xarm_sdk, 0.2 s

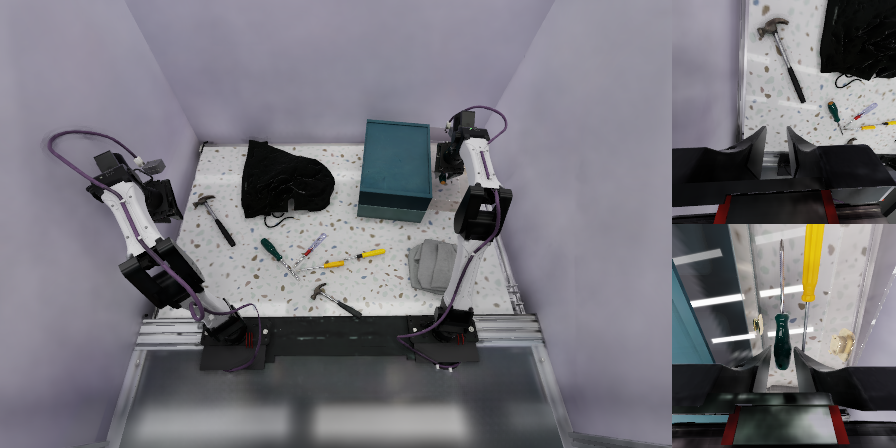R 504 -369 109, 40 -5 -92, -13 -99 0, 37. L 287 475 203, 42 -2 -91, 19 -98 11, 30. Camera -173 12 964, 49 0 -87, -1 -100 0
right.set_servo_cartesian([504.0, -368.6, 108.7, -179.8, -23.6, -7.8])
right.set_gripper_position(363)
left.set_servo_cartesian([286.9, 475.3, 203.0, 173.2, -23.9, 13.8])
left.set_gripper_position(295)

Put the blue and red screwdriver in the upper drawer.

right.set_servo_cartesian([497.5, -367.5, 144.7, -179.9, -25.2, -7.7])
right.set_gripper_position(358)
left.set_servo_cartesian([286.9, 475.3, 203.1, 173.2, -24.0, 13.8])
left.set_gripper_position(294)
